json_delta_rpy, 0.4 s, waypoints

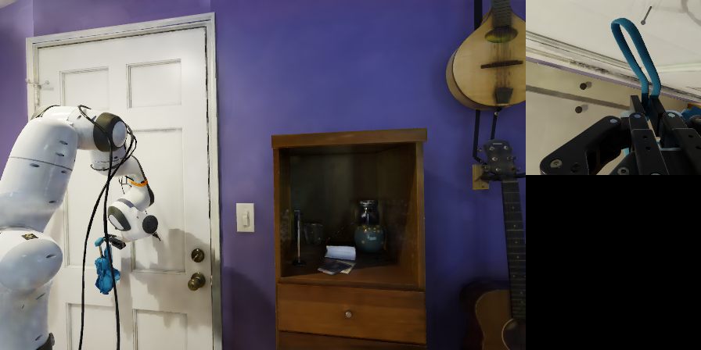R 416 489 -377, 1 96 -27, 34 -26 -90, 12. Camera -155 -722 -97, 84 55 -1, 55 -84 -2

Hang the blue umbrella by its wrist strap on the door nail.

{"arm": {"position": {"x": -1.1, "y": -0.4, "z": -0.6}, "rotation": {"roll": -0.1, "pitch": 0.1, "yaw": 0.1}, "grip": 0.00}}
